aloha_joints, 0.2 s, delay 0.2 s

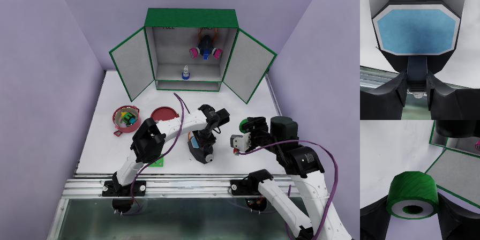R joints 14 34 50 -55 -11 -91, 209 -252 229, 68 38 -63, 61 18 77, 62. L joints -62 126 110 -73 -2 -82, 179 -83 73, 3 1 -100, 35 -94 0, 26. Camera -107 37 850, 49 0 -87, -1 -100 0
[-1.076, 2.199, 1.922, -1.279, -0.043, -1.432, 0.32, 0.246, 0.590, 0.870, -0.959, -0.200, -1.597, 0.76]

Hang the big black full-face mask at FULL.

[-1.074, 2.209, 1.984, -1.337, -0.035, -1.430, 0.00, 0.318, 0.593, 0.849, -0.873, -0.124, -1.561, 0.25]
